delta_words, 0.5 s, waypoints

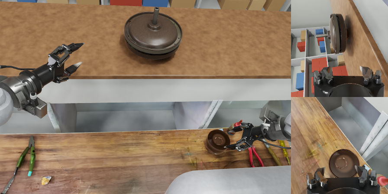R 427 876 435, -44 87 22, 42 -1 91, 76. L -149 549 540, 55 19 81, -18 98 -10, 76. Camera 996, 8 81 58, 100 -10 0

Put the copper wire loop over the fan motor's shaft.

R down 6 away 1 tipaway 0 open 1 L right 0 tipaway 0 close 1
